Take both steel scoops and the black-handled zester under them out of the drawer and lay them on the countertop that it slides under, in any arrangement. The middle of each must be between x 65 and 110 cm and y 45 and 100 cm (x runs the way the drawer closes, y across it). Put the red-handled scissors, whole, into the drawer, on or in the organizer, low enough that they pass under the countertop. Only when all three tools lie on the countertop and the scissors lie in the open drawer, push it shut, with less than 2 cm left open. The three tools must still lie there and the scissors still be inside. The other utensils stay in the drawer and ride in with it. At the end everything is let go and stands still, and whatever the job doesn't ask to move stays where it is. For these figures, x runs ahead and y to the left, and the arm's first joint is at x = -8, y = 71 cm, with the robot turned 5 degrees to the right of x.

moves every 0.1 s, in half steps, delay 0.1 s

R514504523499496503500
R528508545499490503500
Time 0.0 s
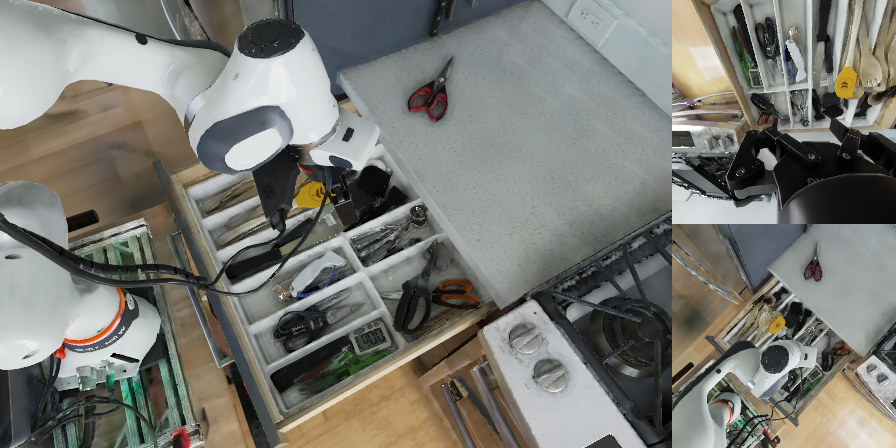C563 R505665342524597499470509595088e392553301

R543510570497484505493
R554512583497482505493
R560516585498480507495
R563516586496480508496
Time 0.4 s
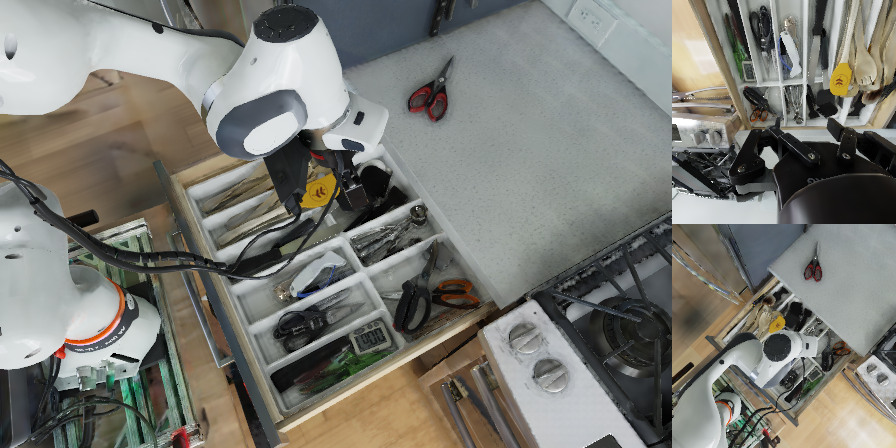C563 R509666351523597500463509593081e398553304

R565516586496480508500
R566516588494480508500
R552512567496484508500
R552512567496484508500
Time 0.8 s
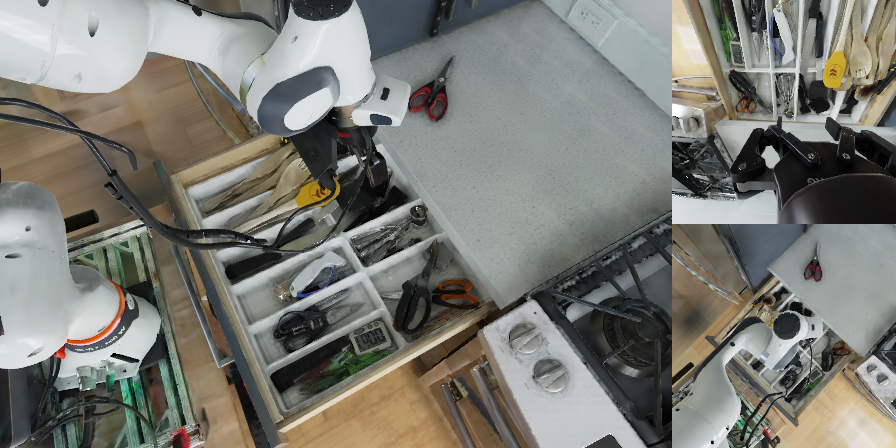C563 R517669364521598502455508589077e410555309

R553510571494482508500
R559510579494480508500
R550508566496484506500
R553510569496484506491
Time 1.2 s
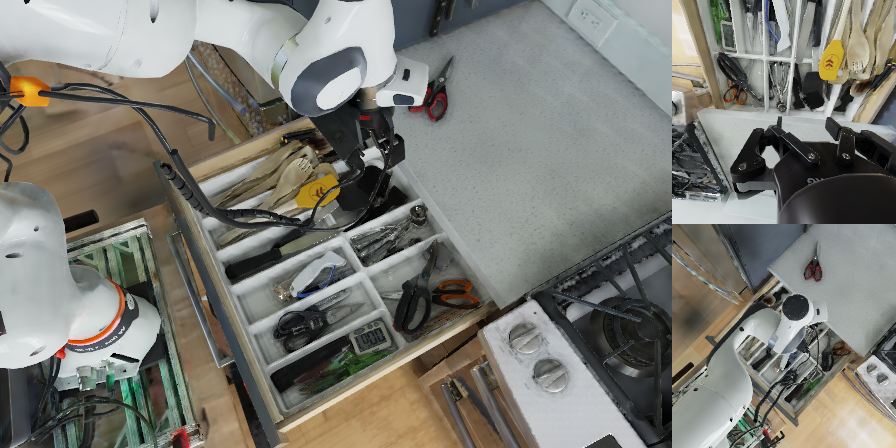C563 R524671375517598503447507585076e422558314

R553512571494482506491
R559512579494480506493
R550508566496484506500
R553510569496484506500
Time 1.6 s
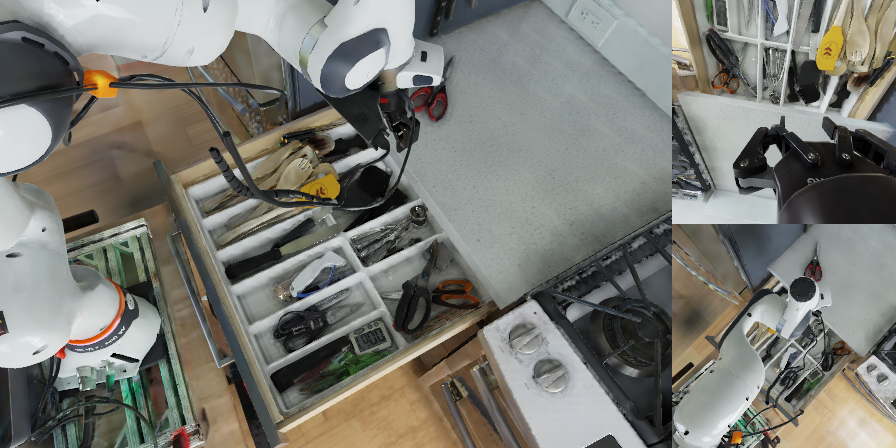C563 R530672385515599503441507580068e431563319

R555510570496482506500
R560510579496480506500
R552508565496484506500
R553510569496484506491
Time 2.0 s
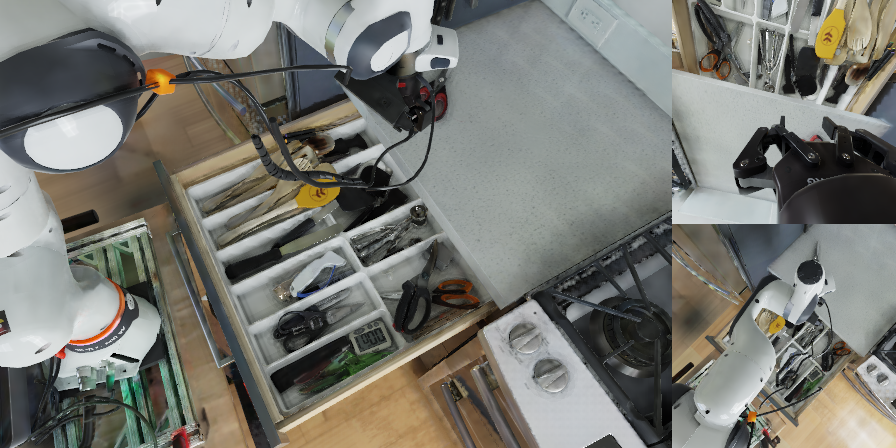C563 R535674394512599503435506576068e438568323

R556512572496482506491
R561510581496480506493
R552510567495484504500
R555510570496484506496
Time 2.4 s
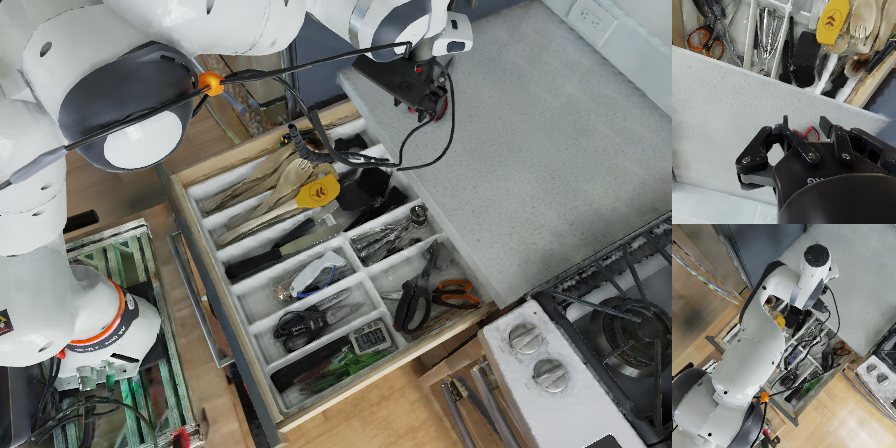C563 R541675404510600503429505570059e446576329

R559510573496482506500
R564510582496482506495
R555508570497484503500
R559512573497484503489
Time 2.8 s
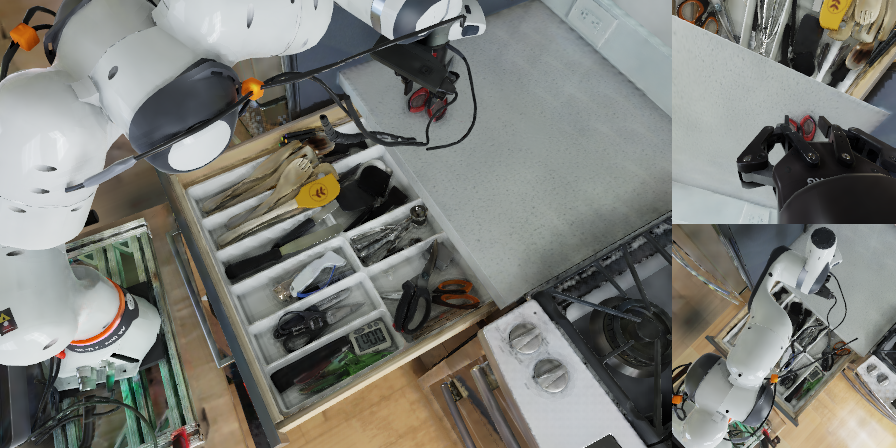C563 R547677415506600502423504564055e454590336

R558512571497484503489
R552508559497488503489
R550508555500490500500
R545508546500490500500
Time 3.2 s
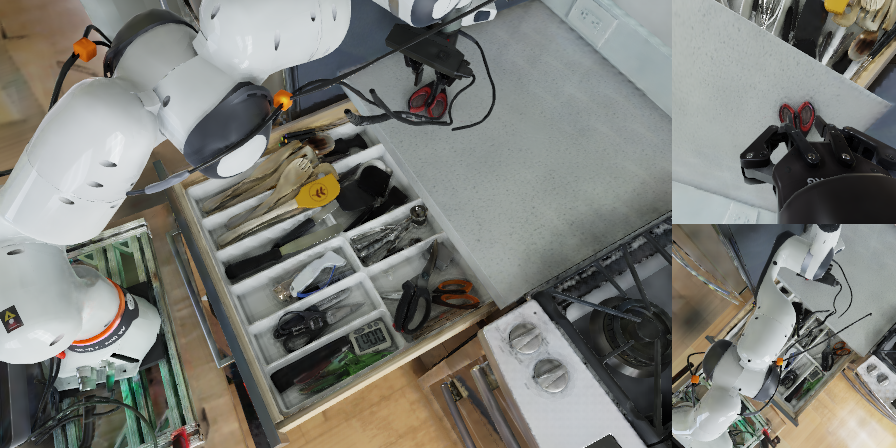C563 R552679423503600501419502559043e459606344

R537506534503490497500
R531502523503494495500e507622538
R525496511502496493500e502584525
R516492503
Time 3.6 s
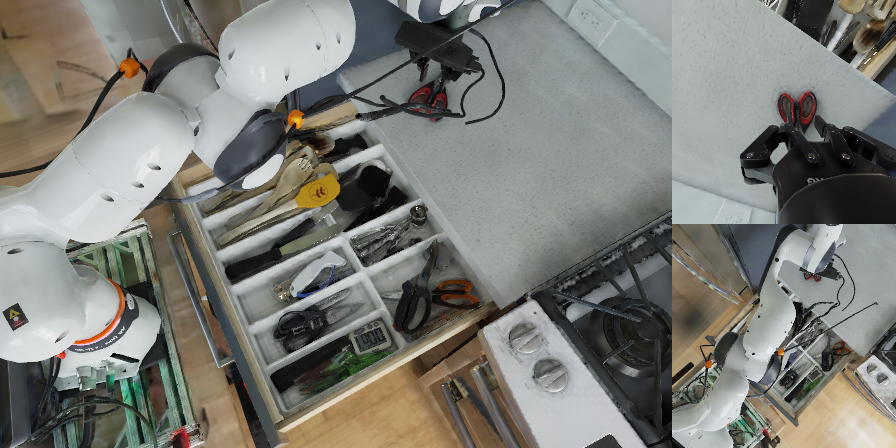C563 R555680427505600502418503556043e460619348

R510492499
R506492498
R504492499
R502494499
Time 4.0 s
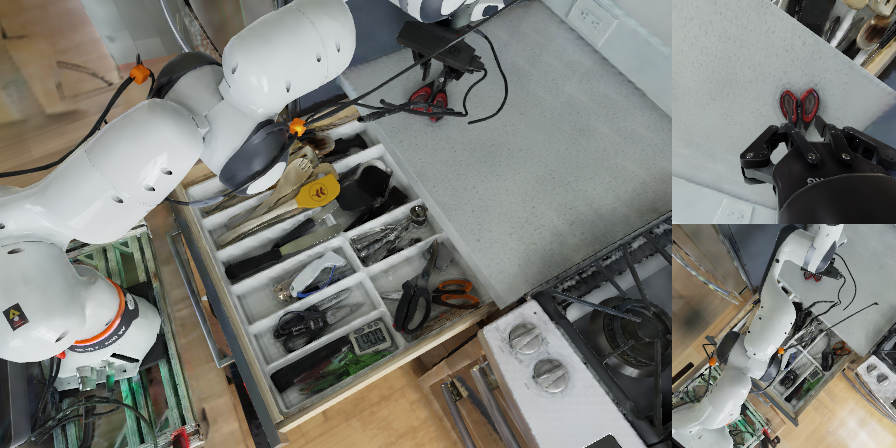C563 R556680426505600502417503556043e460623349

R502496499
hold
hold
hold
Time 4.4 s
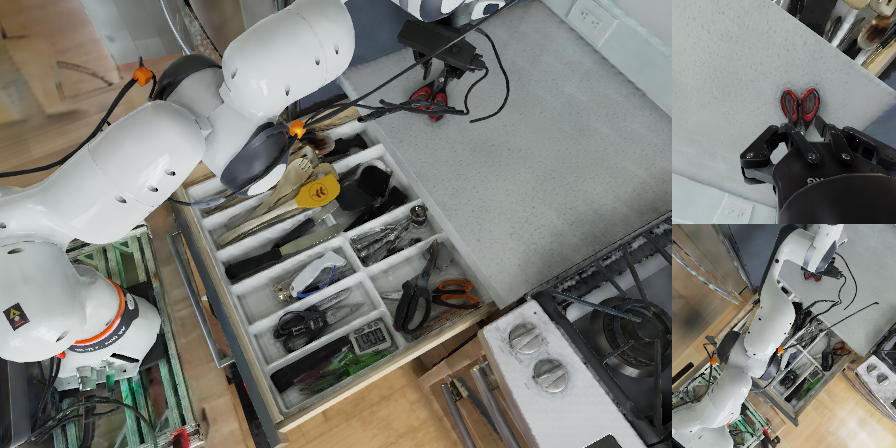C563 R557679426506600502417503556043e460624350

hold
hold
R506506513508496499500
R509504514509496497500
R505506509511498494500e507394453
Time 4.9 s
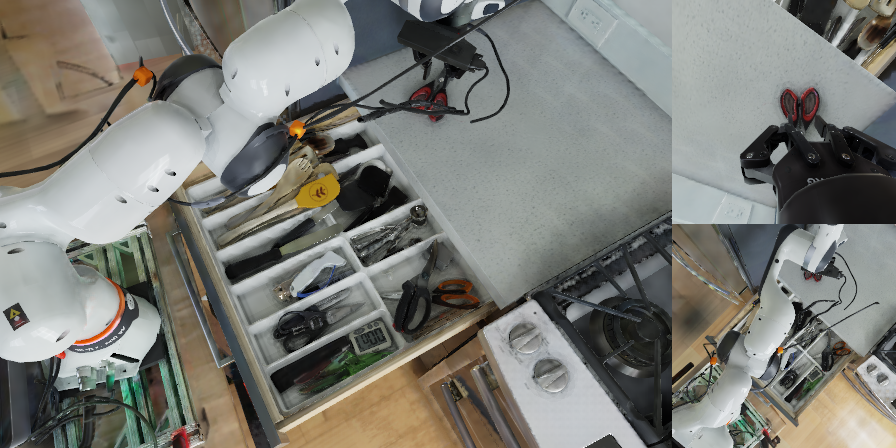C563 R556679428506600504416503555043e461623349

R512510517521496489500e508358430
R513518521530494483500e510334412
R504518518537490483500e509328402
R488518508535488484500e505340403
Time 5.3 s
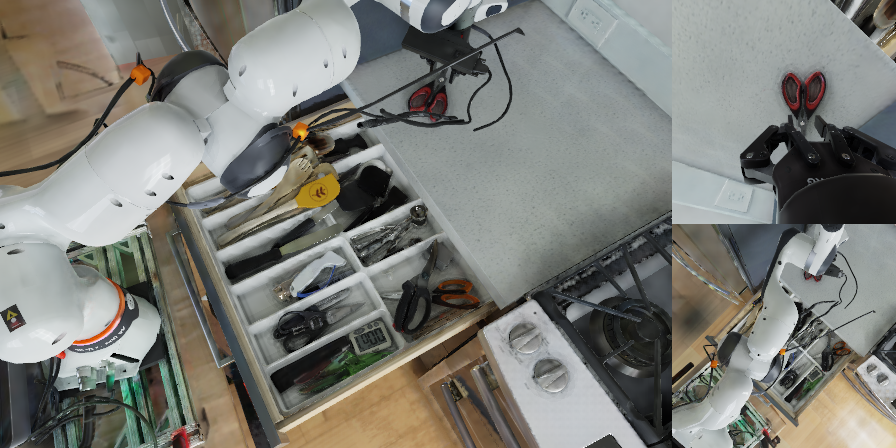C563 R568675435519596522416504554043e462616344

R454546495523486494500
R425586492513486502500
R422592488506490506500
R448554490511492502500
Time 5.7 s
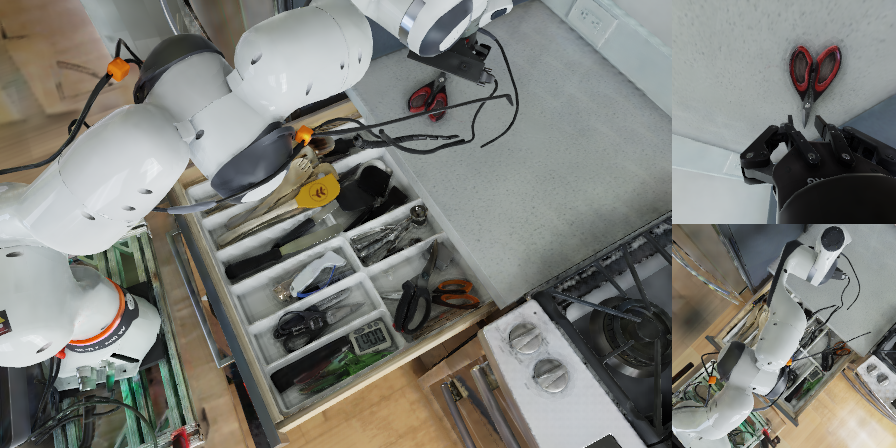C563 R564683438520593531413502549044e464607338

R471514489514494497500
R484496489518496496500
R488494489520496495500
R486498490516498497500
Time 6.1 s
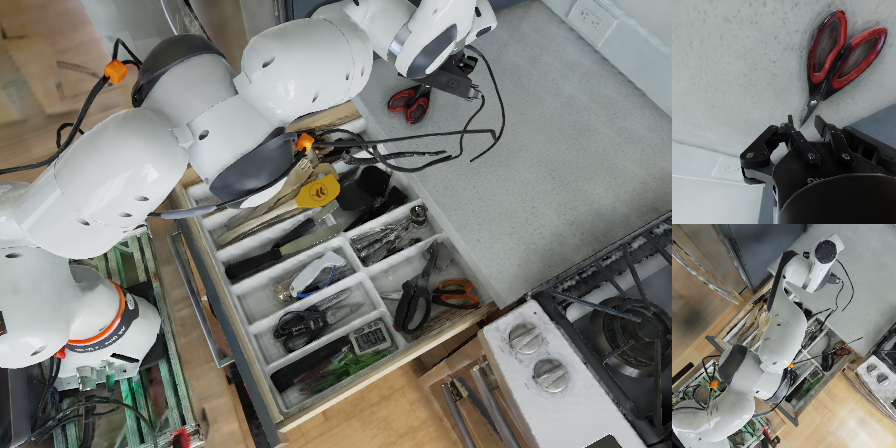C563 R563686440522589539411502546044e464606335

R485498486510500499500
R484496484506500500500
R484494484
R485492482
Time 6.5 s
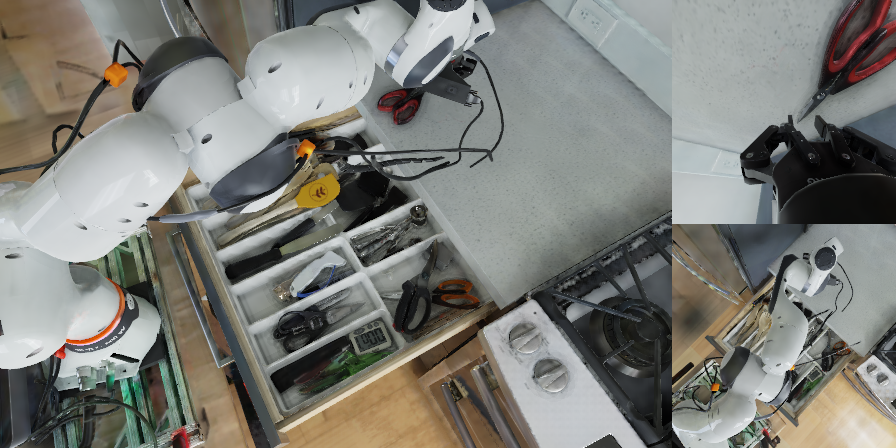C563 R563686440523588543411502545044e465604333

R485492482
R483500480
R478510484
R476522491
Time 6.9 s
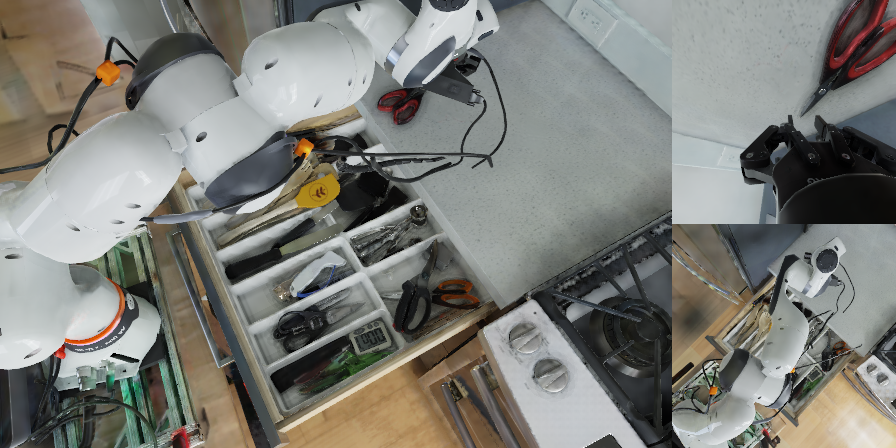C563 R564683438524587544411501546044e464602332

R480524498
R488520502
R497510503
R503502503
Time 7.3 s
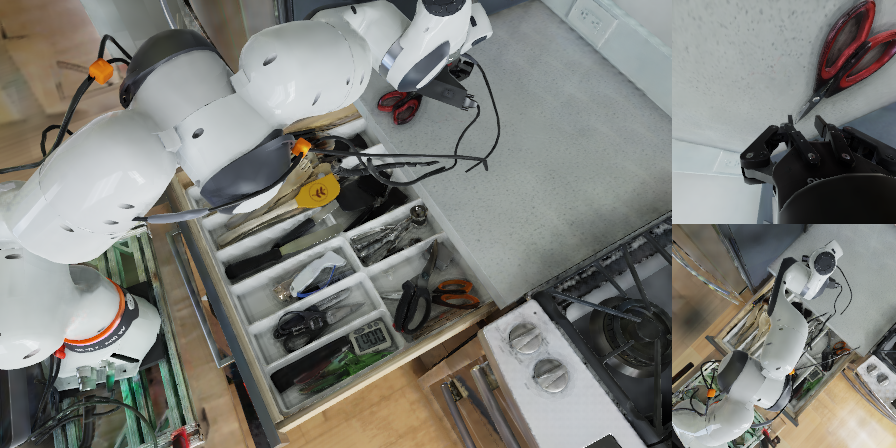C563 R561686438522588543411500545044e464600331

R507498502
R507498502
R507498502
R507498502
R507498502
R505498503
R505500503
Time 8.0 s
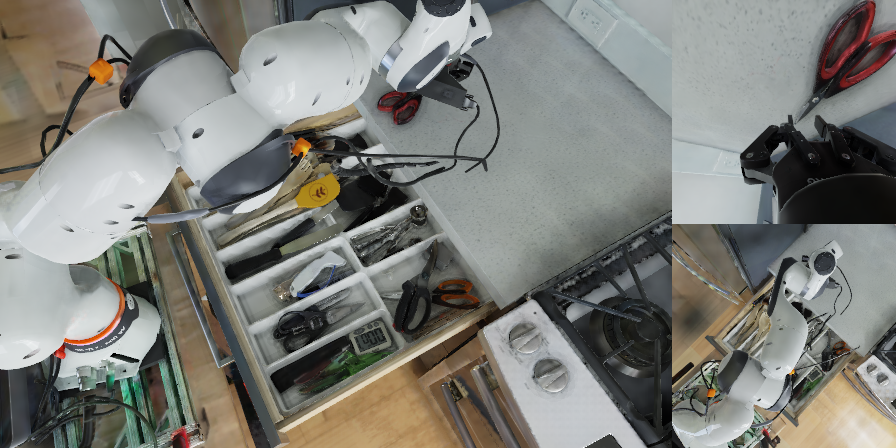C563 R561685438522587543411500546044e464600331

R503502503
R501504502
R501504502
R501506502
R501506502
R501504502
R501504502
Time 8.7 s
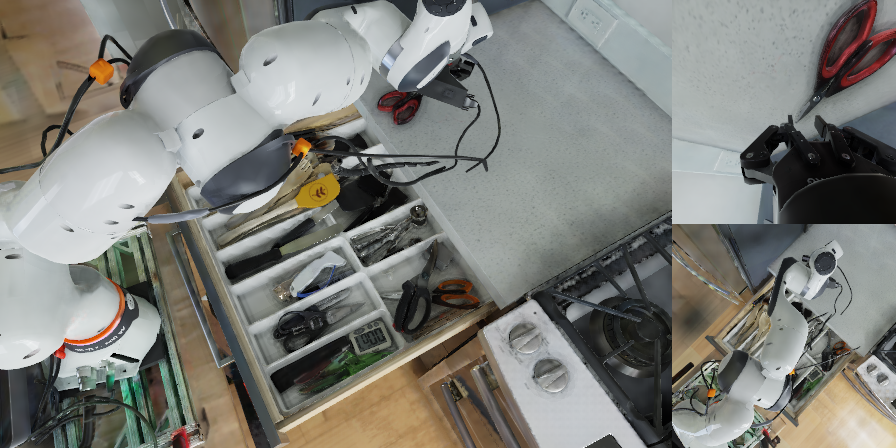C563 R561685438522587543411500546044e464601331

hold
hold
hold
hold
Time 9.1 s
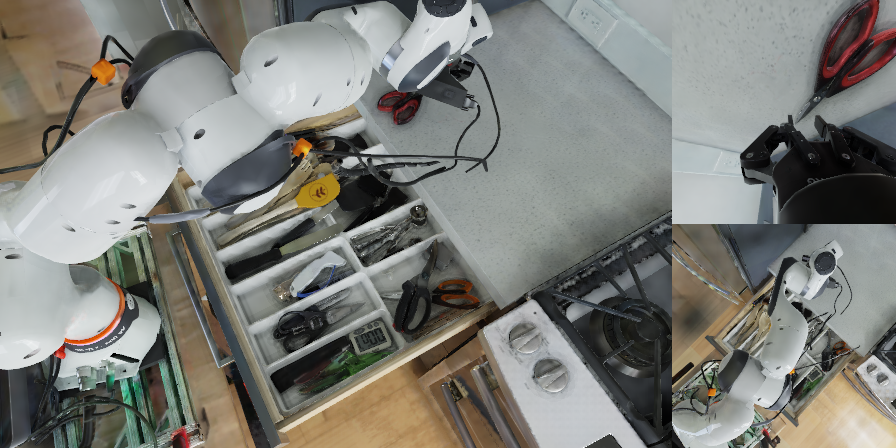C563 R562686438522587543411500546044e464601331

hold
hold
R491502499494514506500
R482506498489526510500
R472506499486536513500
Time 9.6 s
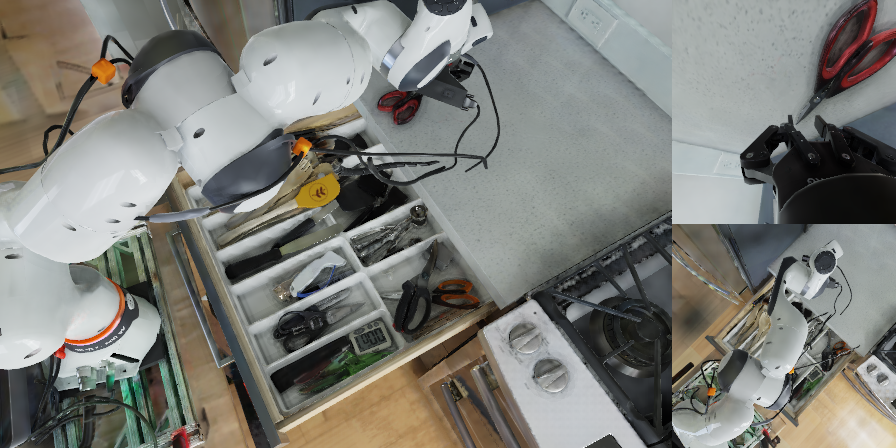C563 R561687438522589539414499551044e463601334

R468502498482542515500
R466498493481544513500
R470494487479546513500
R471496482479546511500
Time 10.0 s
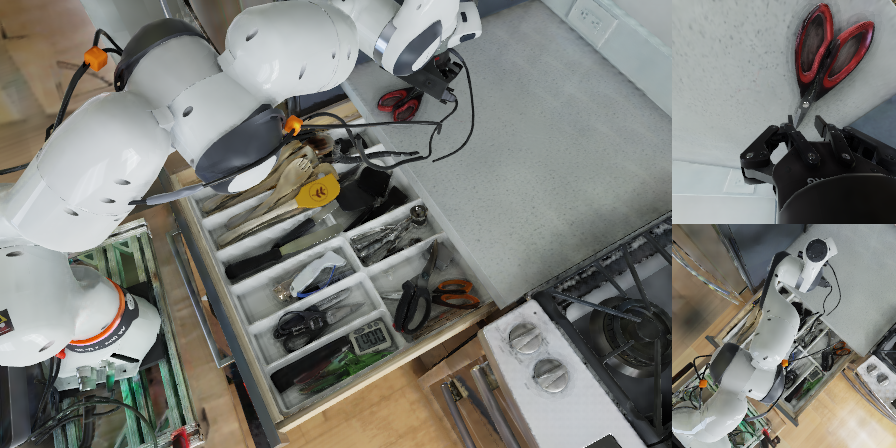C563 R555689439520594527426497567044e459601340

R474498479479546511500
R486508484484534508500
R497516486491522503500
R509526489494514500500
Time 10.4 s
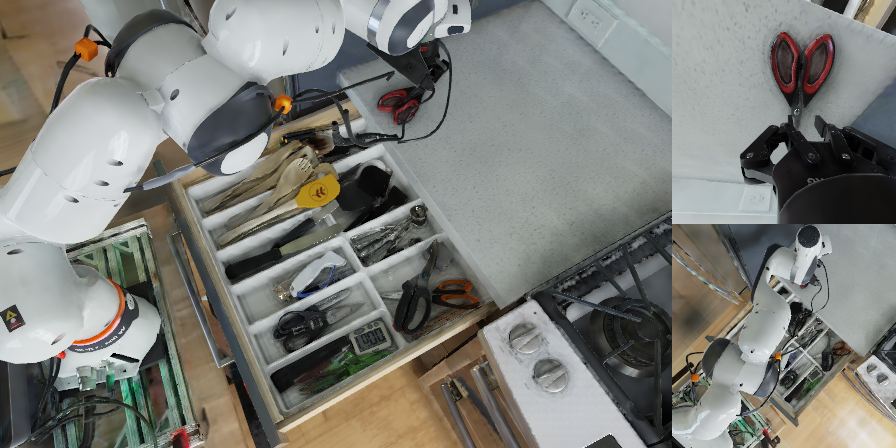C563 R551689439519597518436498576044e457601344

R516536490496510499500
R516536492497508497500
R514532497497506497500
R513526500499506496500
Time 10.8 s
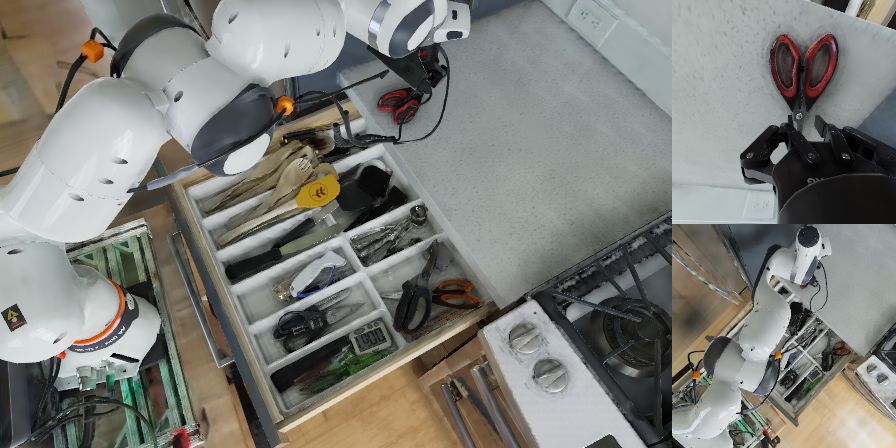C563 R552693438518597516437499578044e458604345

R513524500499506496500
R513518500499506496500
R513518500499506496500
R513518500499506496500
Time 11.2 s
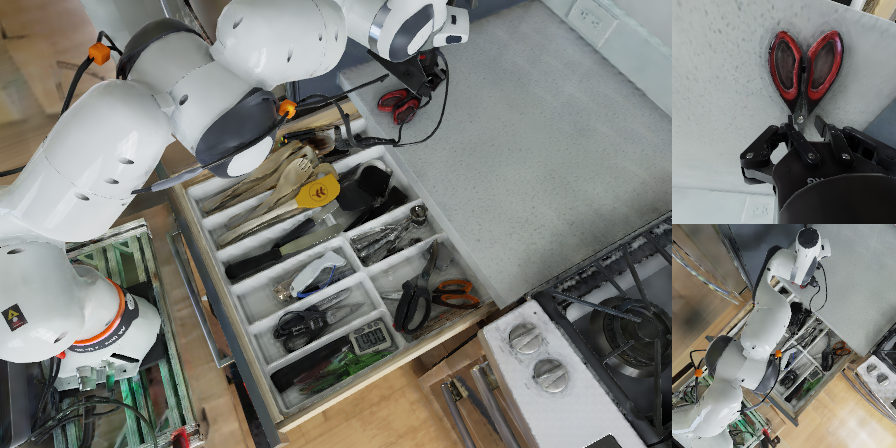C563 R552695438518597516437499578044e458606345

R512514498499504496500
R511512496
R511508496
R509506495
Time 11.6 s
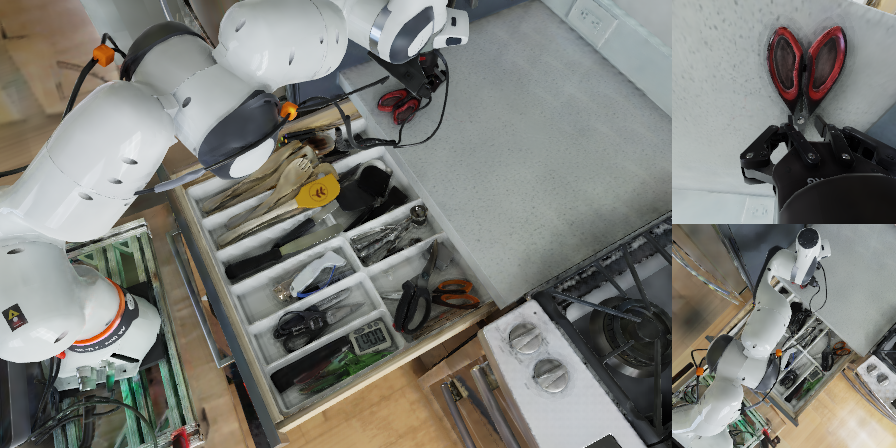C563 R553696439519597516437499578044e458607346

R509506495
R507506496
R507506496
R506504498
